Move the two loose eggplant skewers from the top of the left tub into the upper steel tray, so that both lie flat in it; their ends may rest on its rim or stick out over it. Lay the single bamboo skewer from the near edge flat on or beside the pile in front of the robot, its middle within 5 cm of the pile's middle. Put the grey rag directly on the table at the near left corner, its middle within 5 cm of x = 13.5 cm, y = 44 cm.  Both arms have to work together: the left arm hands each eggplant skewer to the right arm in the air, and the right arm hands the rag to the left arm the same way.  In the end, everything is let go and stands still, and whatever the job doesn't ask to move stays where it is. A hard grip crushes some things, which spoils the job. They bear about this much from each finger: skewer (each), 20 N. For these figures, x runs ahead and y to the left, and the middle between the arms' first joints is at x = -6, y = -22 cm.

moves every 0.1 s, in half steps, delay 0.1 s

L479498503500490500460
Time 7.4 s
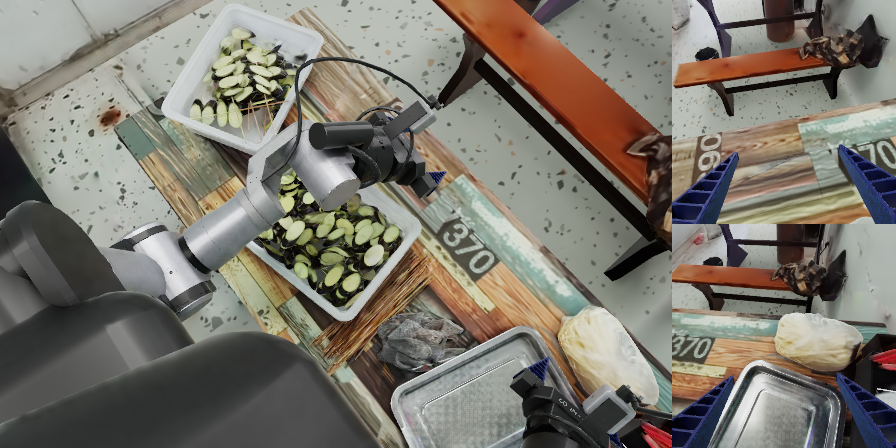C570 R592691255554557562574502433104e506657171 L542692355571557542551499414103e441656288

L459496508499482501460
L439496510497474500460e468506480
L430494515497470500460e461506481
L449498506500480503460
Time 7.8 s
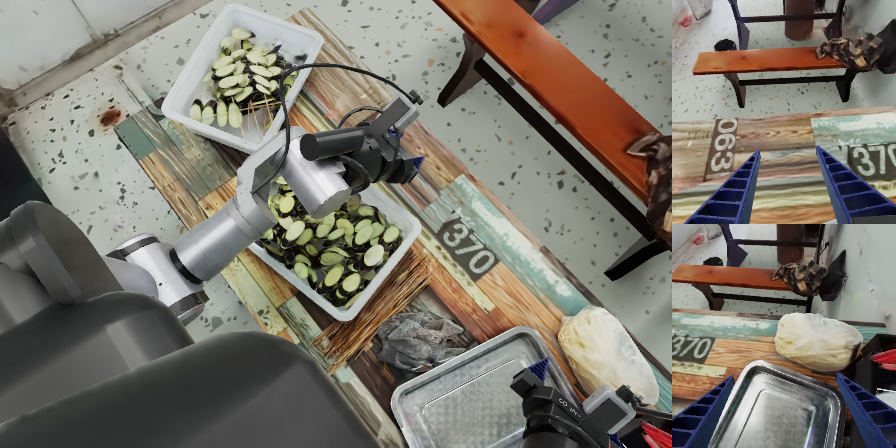C570 R592691255554557562574502433104e506657171 L533691357564558551563498423051e438657284

L452496506500480500474
L437496511497472500490e471502486
L443500511497476500500e466498501
L447498507501478501500
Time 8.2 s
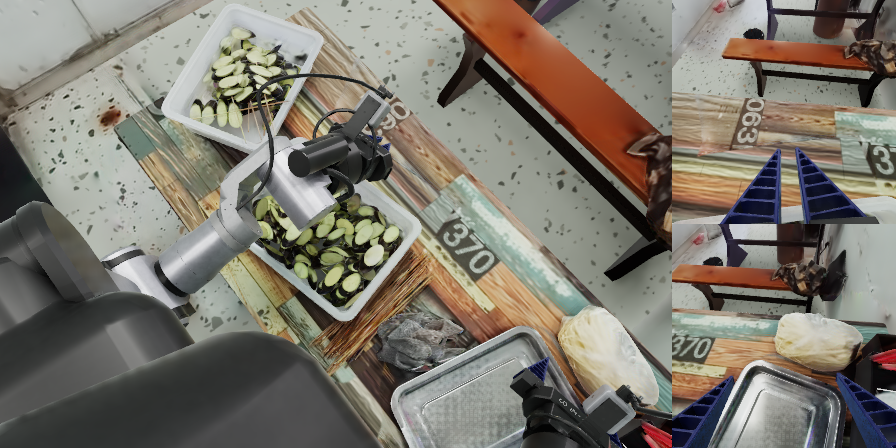C570 R592691255554557562574502433104e506657171 L521691360554559560576498435017e433658280

L437500508499472501500
L447500507497478500500e476498500
L443500511499476501500e468496513
L433502512500472503500
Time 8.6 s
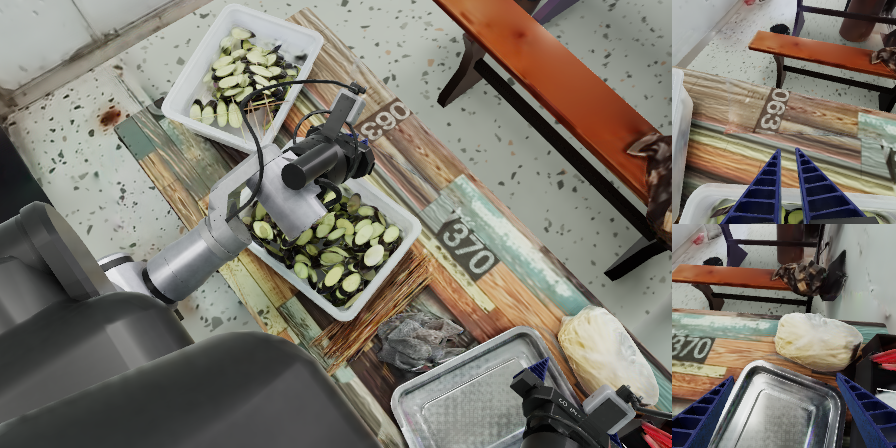C570 R592691255554557562574502433104e506657171 L510690362542560568586498449017e429658278

L450502505499478501500
L446502509497478500500e480496502
L433502512497472500500e474494510
L443502508500478503500
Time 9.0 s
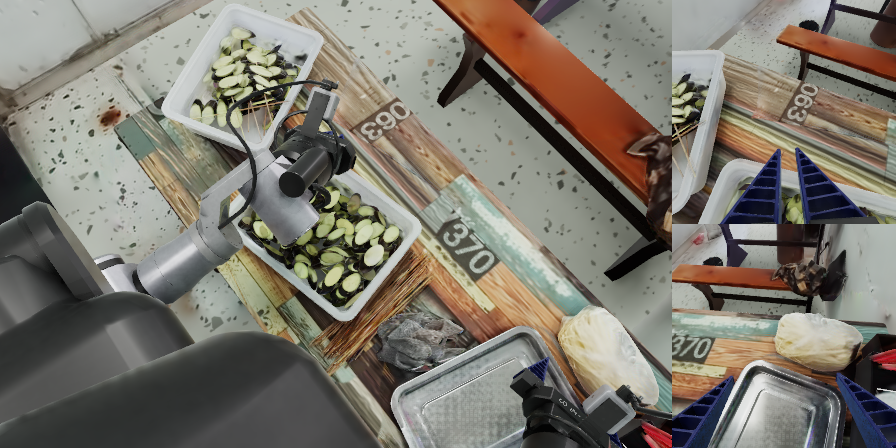C570 R592691255554557562574502433104e506657171 L498691364529561574594497466017e426658277

L449504506499478501500
L436506510497472500500e482496510
L444506510499476501500e475492523
L444504510500478503500
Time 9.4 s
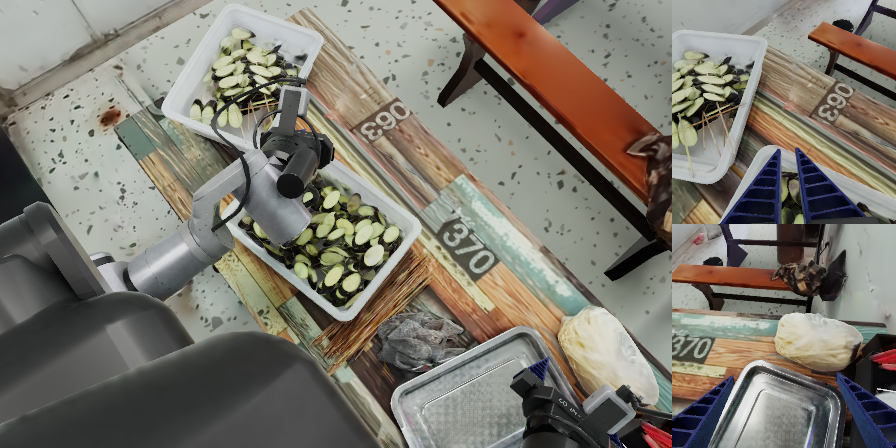C570 R592691255554557562574502433104e506657171 L486692366515562577599498483017e423657278

L437508508499472501500
L443508508499476501500e485494513
L443510508499476501500e480492523
L433510512499474501500
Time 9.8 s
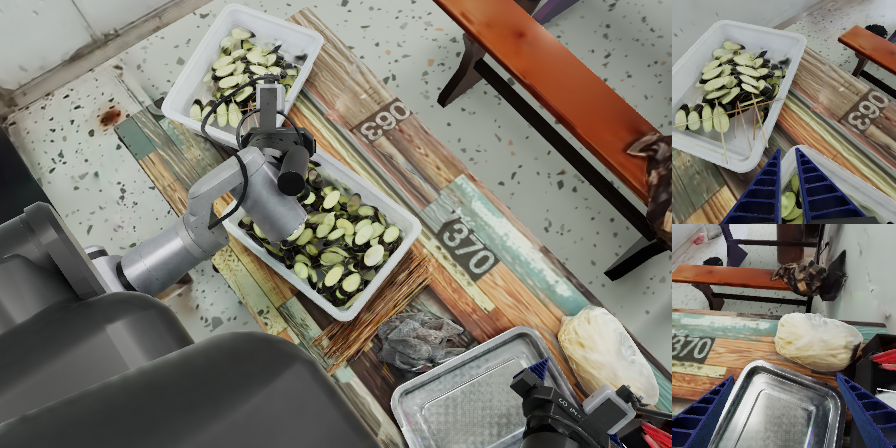C570 R592691255554557562574502433104e506657171 L474693368501562578600498501017e420656280

L444510507499478501500
L449508509499478501500
L454510506497480500500e492494518
L456506508499482501500e488492522
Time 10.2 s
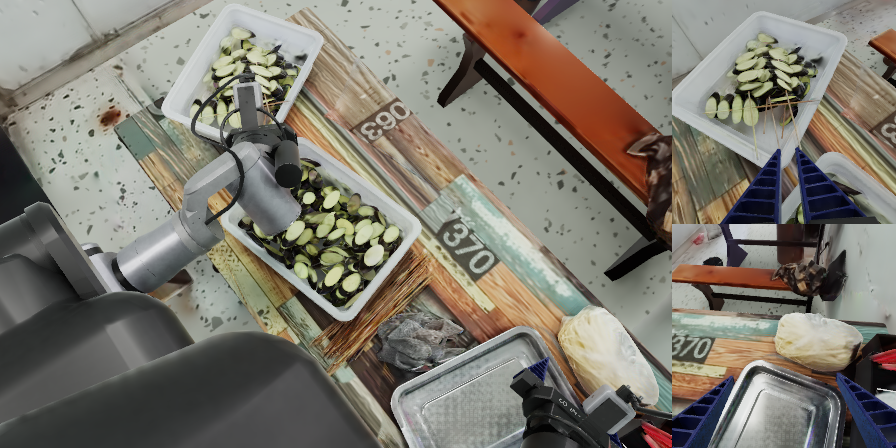C570 R592691255554557562574502433104e506657171 L463695369488564576599499517017e419656281

L469504507500486503500
L483506502500490500500
L484502503500492500500
L481502503500492500500e492496512
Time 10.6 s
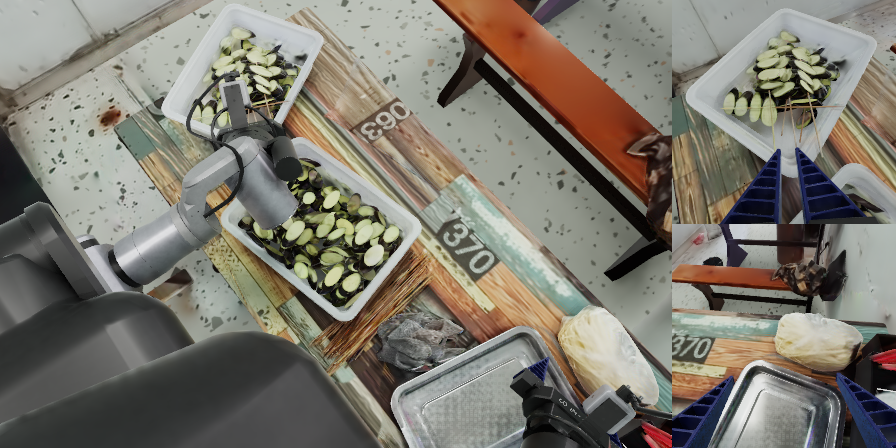C570 R592691255554557562574502433104e506657171 L458696370481564575597500525017e418655283

L481502503500492500500e492494512
L486504502499494501500
L486504502497494500500
L486502505499494499500
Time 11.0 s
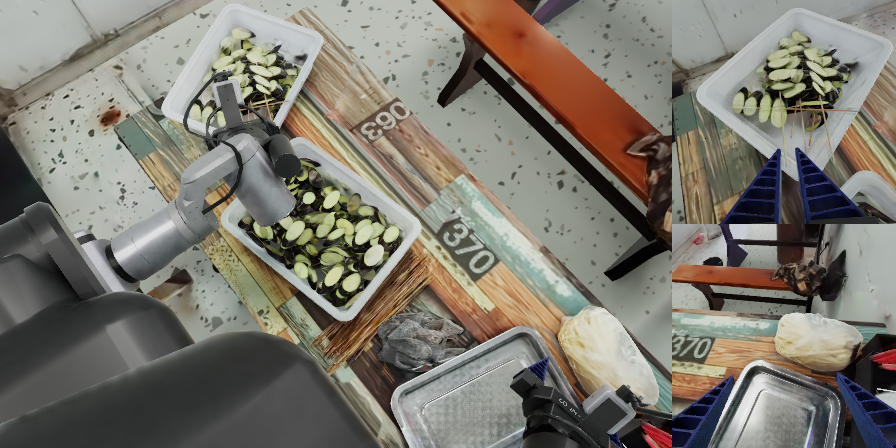C570 R592691255554557562574502433104e506657171 L454697370477564573595500530017e417655284

L487502504500494500500
L493502501
hold
hold
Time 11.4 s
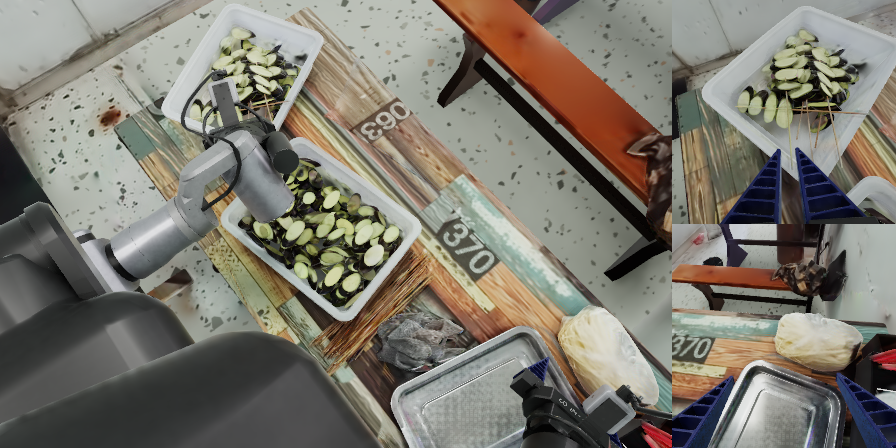C570 R592691255554557562574502433104e506657171 L452697371475564572595501532017e417654285

hold
L493512522
L488524543
L483532550
L487534542
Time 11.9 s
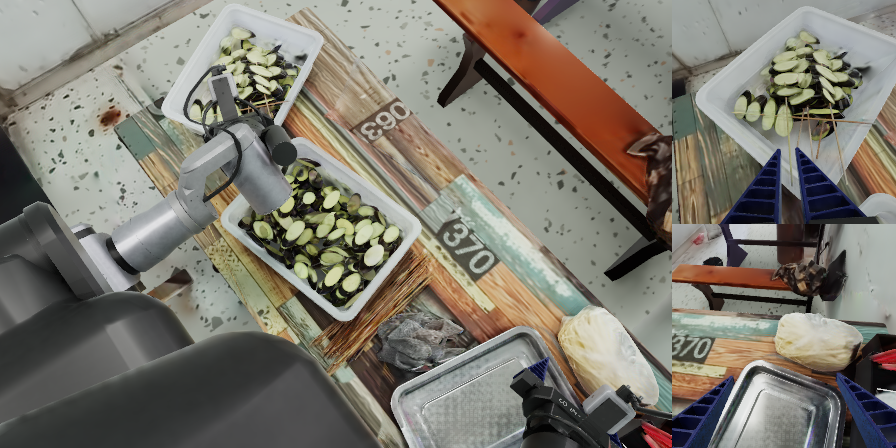C570 R592691255554557562574502433104e506657171 L451700376475564572595500533017e418654287

L488530532500502500500
L492524526
L494512517
L497512511
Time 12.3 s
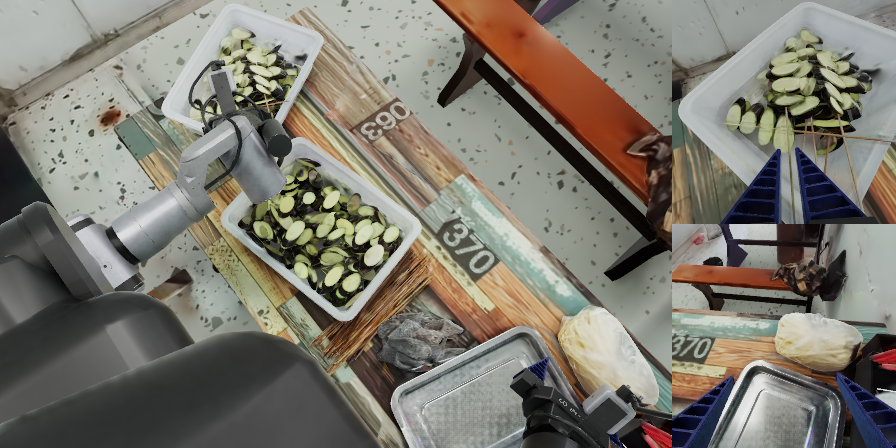C570 R592691255554557562574502433104e506657171 L449705382475564573595500532017e418653290

L498512513
L497514511
L497512511
L498512510
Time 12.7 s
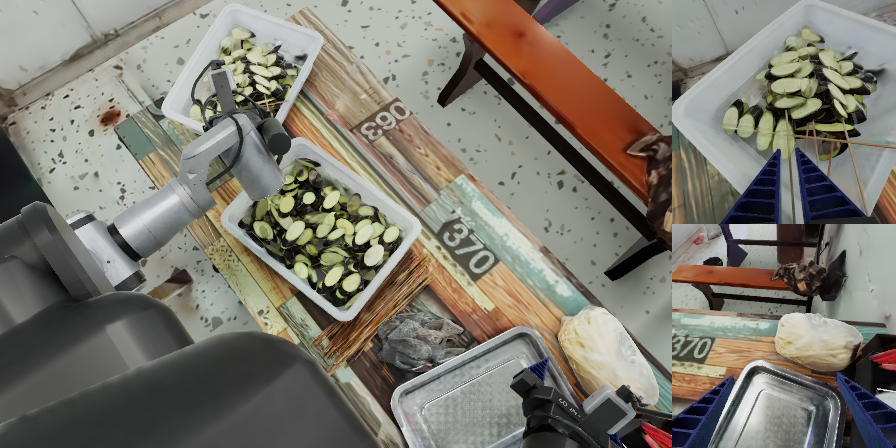C570 R592691255554557562574502433104e506657171 L448708385475564573595500532017e418653291

L497510511
L498510510
L498508507
L500504503
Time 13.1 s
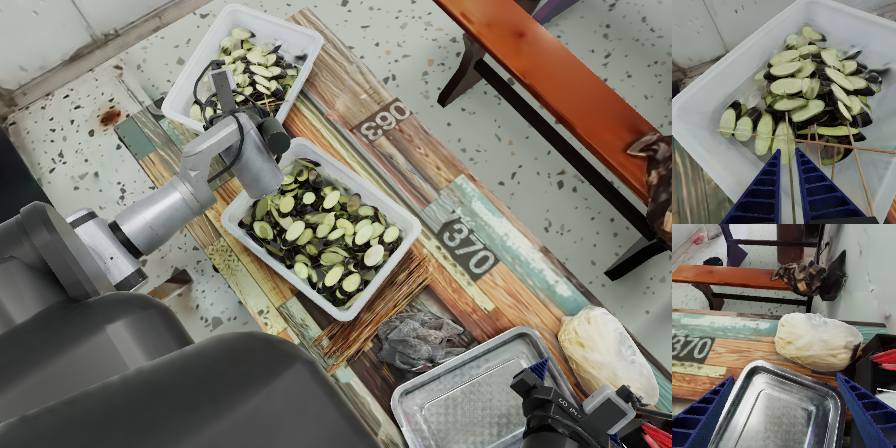C570 R592691255554557562574502433104e506657171 L448710386475564573595500532017e419653292

hold
hold
hold
L500498500500500500489
L500500500500500500489
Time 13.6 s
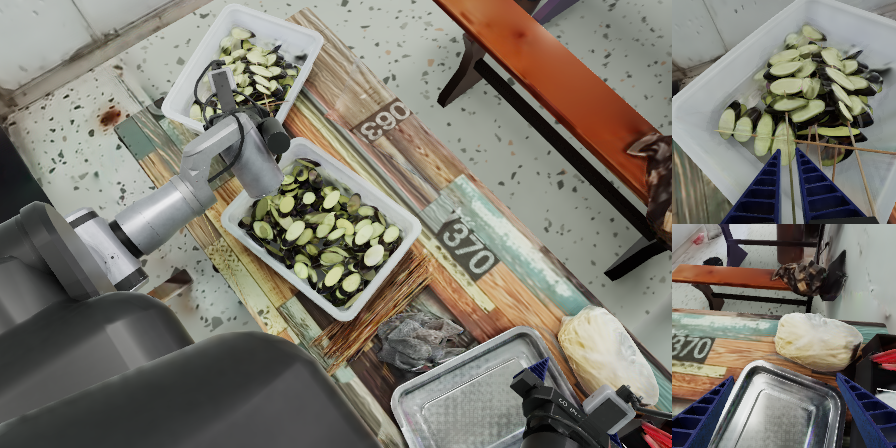C570 R592691255554557562574502433104e506657171 L447710387475564573595500532014e419653292

L500500500500500500495
hold
hold
hold
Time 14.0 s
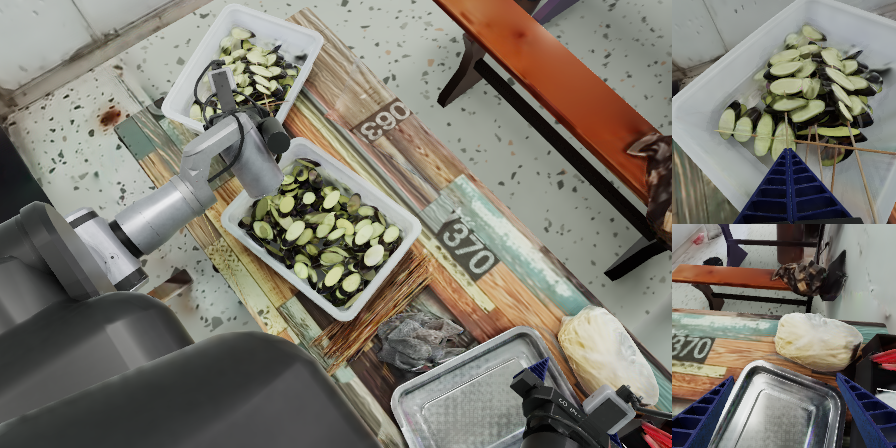C570 R592691255554557562574502433104e506657171 L447710387475564573595500532003e419653292

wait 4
R488500508498502504495 L500470500507500502496
R478500514495506510495 L500442500515500505500
R469498525496506514492e515502513 L507430493521504505500
R466496528496506514492e527500506 L515432484519510507506
R469498525495504513492 L517438480519512507500
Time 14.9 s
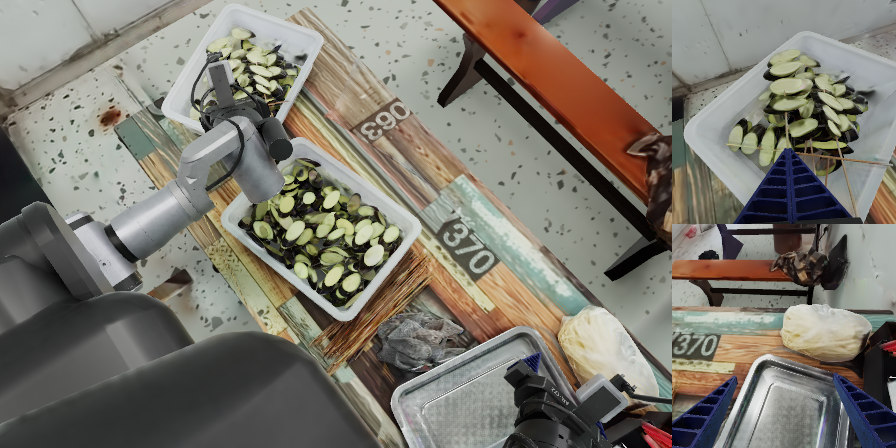C570 R587692258552563558571506430096e507657174 L448699386475555580595500531002e416653290

R463498531496506514492 L530462465515520505500
R459498532495510518492e523502531 L544486447508528503500
R465498529496506514492e535498514 L536498454503524503500
R470496527494504511492 L536500456503524503500
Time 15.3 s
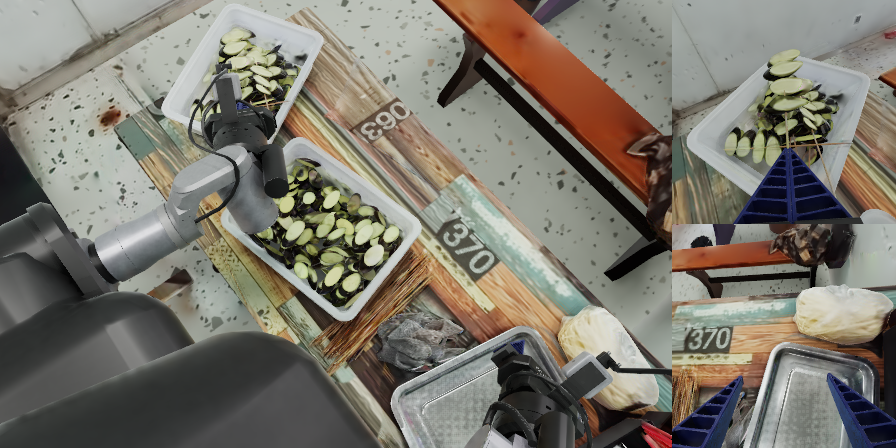C570 R580692263548570553566511425084e510658180 L455692379485547587599500516003e411652284

R462502526494508517492 L544502450506528503500
R465496529498506515492e528498525 L538506452504524502500
R465498527496506514492e540494518 L536506454501524501500
R463500525492508515492 L544502450503530503500
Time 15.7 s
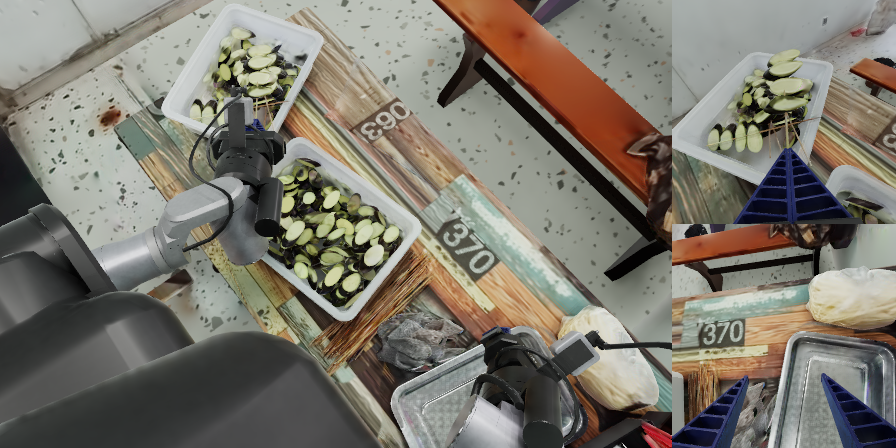C570 R573692268543577548560515422073e515657185 L463692371500544590600501499003e405651279

R465500527494506514492 L538504455503526503500e479492473
R466500528495506515492e528492531 L536506454504524502500e480492472
R460500528495508518492e537488532 L544506447504528502500
R469496525495504513492 L538506452503524503500
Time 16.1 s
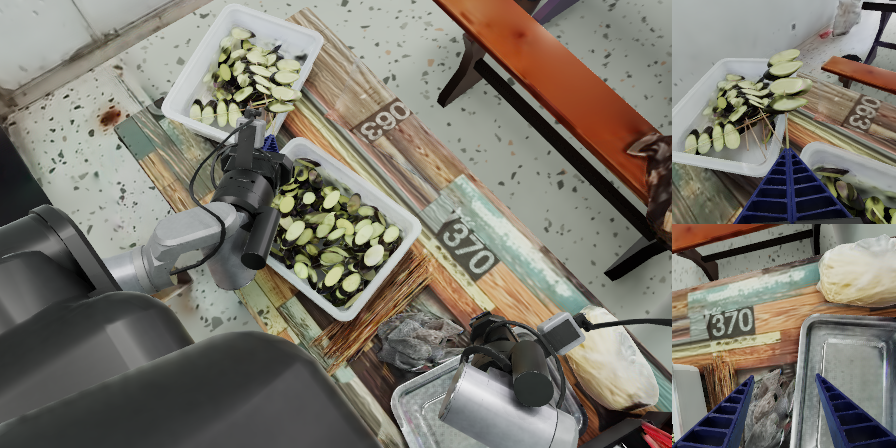C570 R566692273536584542554518418062e519656192 L471693361517541589598503480003e400649275

R466498525495506513492 L535504455503524503500
R460498528494510517492e523486541 L544504447504530502500
R466496525495506515492e534484529 L536506454503524503500
R470494524495504513492 L536506454503524503500
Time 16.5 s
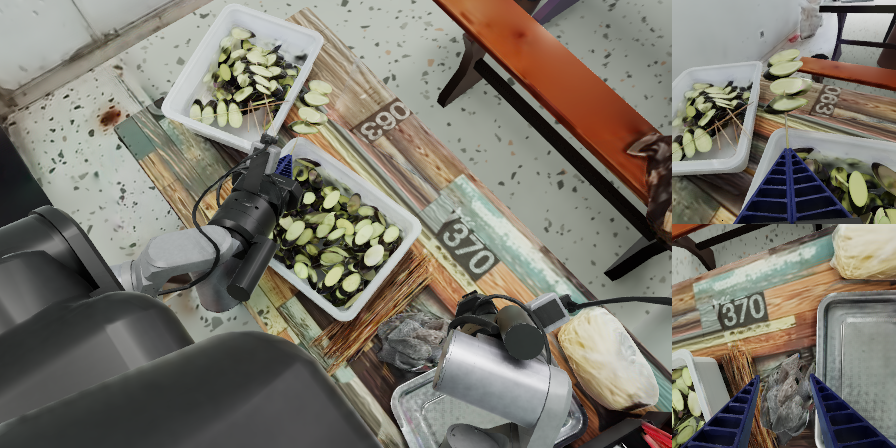C570 R558691278528588537547521414050e523654199 L479693352533539586593505462003e396647273

R480498513497504508492e522488518 L524500470501516501500e490494492
R472494520497506511492e524484524 L527504462501520501500
R480496513492506510492 L529502466503520500500
R466490525494506514492 L535506455503524503500
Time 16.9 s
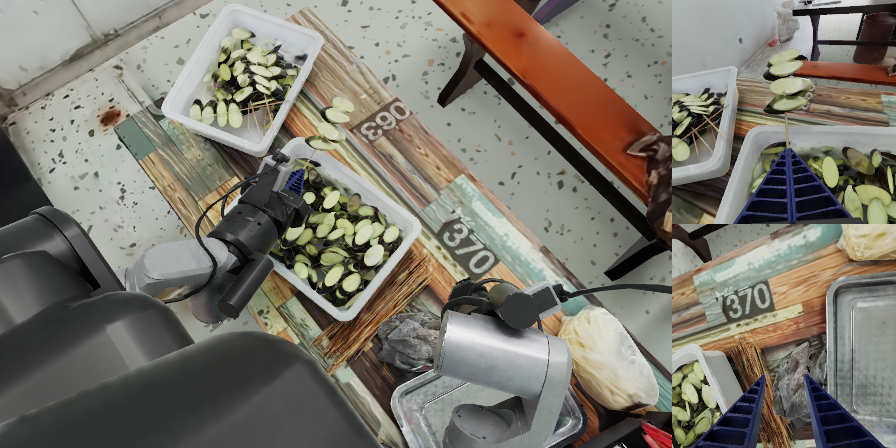C570 R553691282523592533542521412039e528651204 L486694345544538581586507450003e394645273

R477496516497504508494e522484518 L521504470503514503500e494496503
R475492520497506511500e529480520 L527506462501518501500
R479494516495506510500 L527504465501520501500
R468488527496506514500 L536506454503526503500
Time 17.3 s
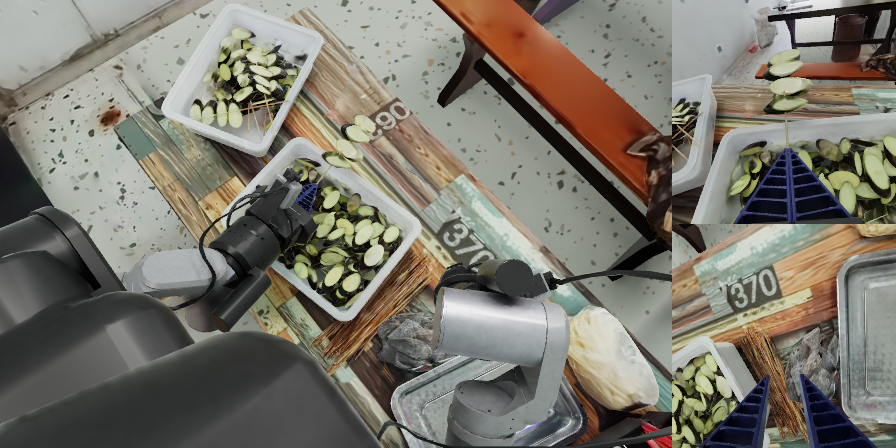C570 R548689285516594529537522410032e531648209 L492694338555537575579508439003e393644274

R480494513495506510500e520482517 L523504471504516502500e497498503
R474490519497506511500e527476521 L529506463504518502500
R479492516495504510500 L529504466501518501500
R466488525494506514500 L539504454503526503500
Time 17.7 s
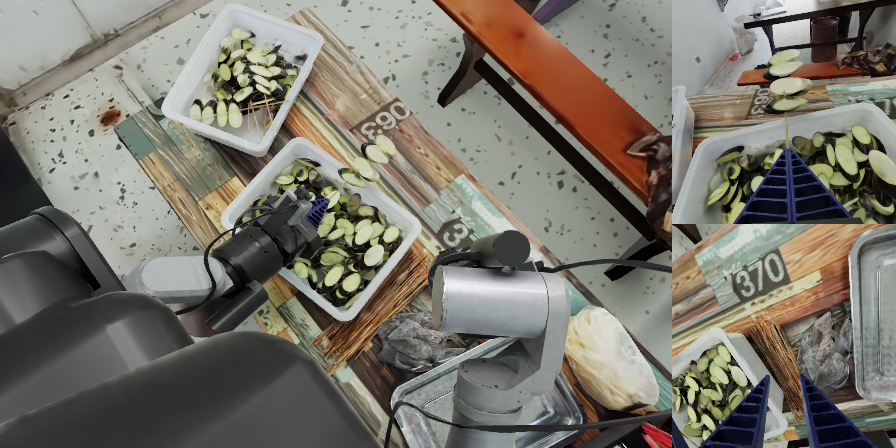C570 R542688289509596526531522408032e534644215 L497695331564537568569511429003e392643275

R479492516495506510500e517480519 L525500472503516500500e500498508
R474488519497506511500e523474520 L530502465503520500500
R481492515497506508500 L527504465503520503500
R485494513e514484512 L518502478501512501500e501500507
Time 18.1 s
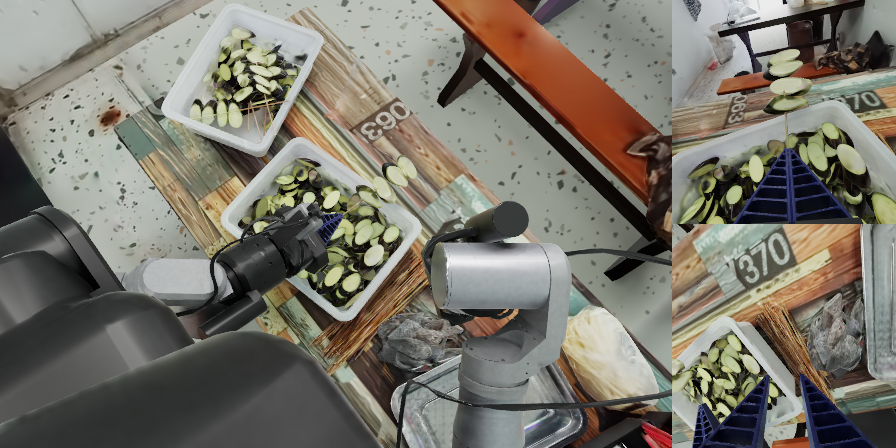C570 R537686293502597523525522406032e536640219 L503695324573536559558513420003e392643278

R481492515497504508500e516478515 L526502469503516500500
R473488521494508514500 L542504451504526502500
R472488523495506513500 L538504455504524502500
R485494511498504507500e517480509 L518500478501512501500e505500514
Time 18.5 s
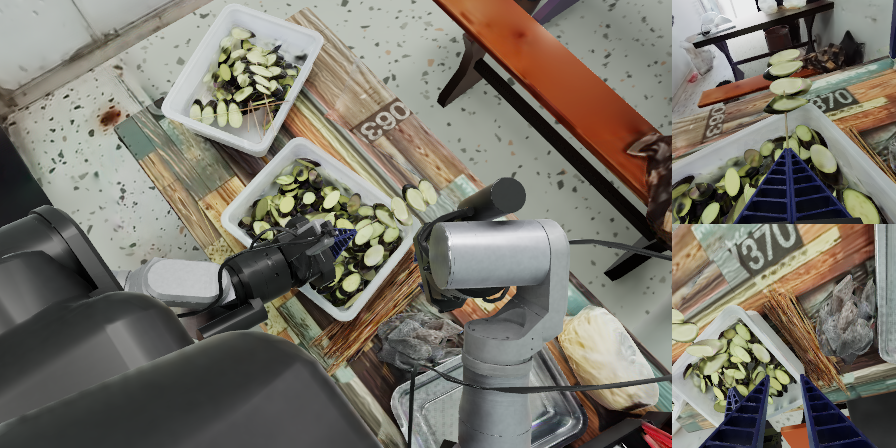C570 R532684296496598520521521404032e538636223 L509696317580536549547515413003e393643281

R488494508497504506500e524478505 L524502470503516503500
R488494511497504506500 L542502451504526502500
R482492513498504507500 L539502454503526500500
R490496507 L535500455504526502500
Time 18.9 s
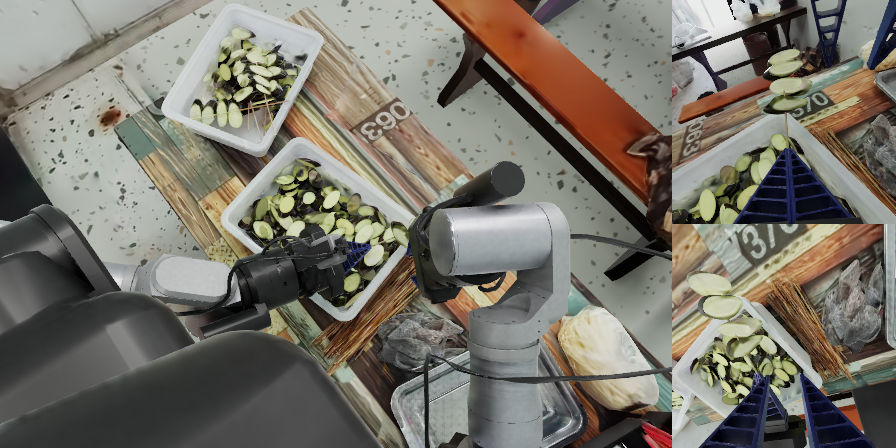C570 R529682298491598519517520404032e540632226 L516696309585536538534517408003e396643286

R498498504e527480497 L541494447504528502500
Re534476496 L536492454503522500500
R509502498 L518470473501512501500
L506456483501506501500
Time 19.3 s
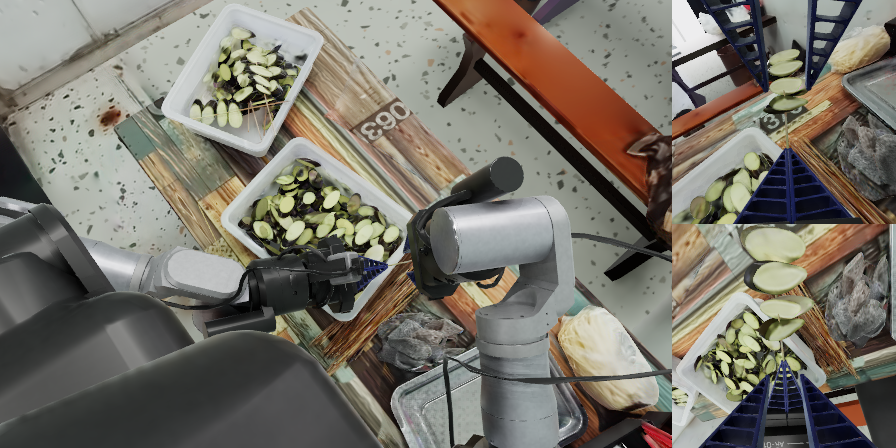C570 R528682299490598519516520403032e543629226 L522695301590536525519520404003e399643292

L506450486501506499500
Re527476497 L504468486
Re534470496 L502474493
R508500500 L500476494
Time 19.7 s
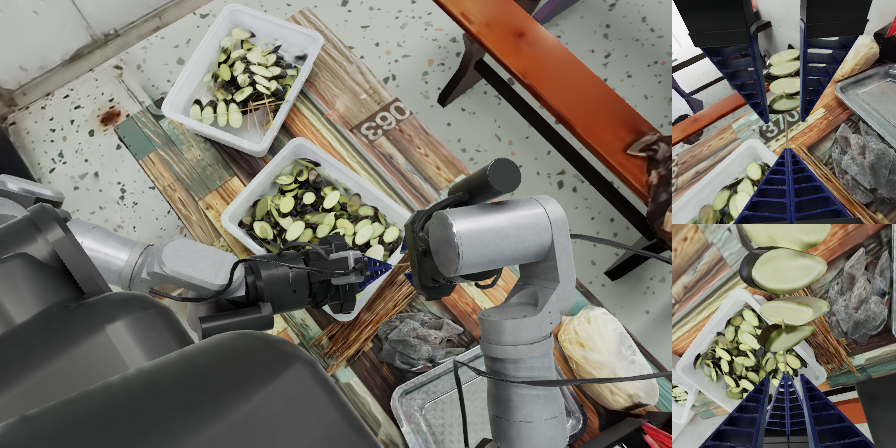C570 R528682299490598519516520403032e545628226 L522688299590537523516520403003e399640298

L500478494
L500482494
Re531468496 L500484494
Re534462496 L500484497
